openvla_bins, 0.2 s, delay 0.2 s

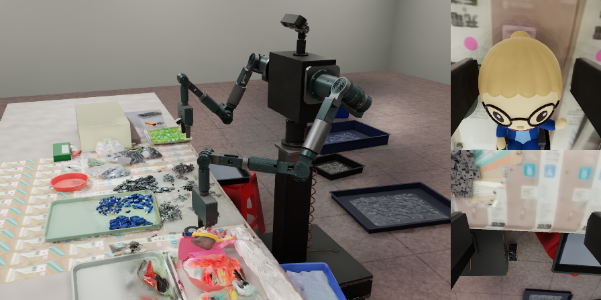R -210 -91 2338, 0 94 35, -34 -33 88, 80. L -77 304 1625, -1 94 34, 39 31 -87, 61. Camera 871, 0 -94 -34

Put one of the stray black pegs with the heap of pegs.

128 128 128 128 128 128 255 128 105 120 128 129 128 205
